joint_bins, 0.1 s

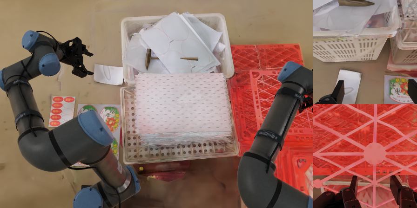R joints -120 -115 -68 -94 87 -30, 565 -540 429, -15 -2 -99, 22 -97 -1, 50. L joints -58 -108 -93 -86 57 120, 569 390 367, 22 -56 -80, -94 -33 -2, 87. Camera 49 -41 1588, 32 8 -94, 25 -97 0

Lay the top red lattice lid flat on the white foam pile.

133 135 127 124 129 133 117 136 130 126 127 136 137 254
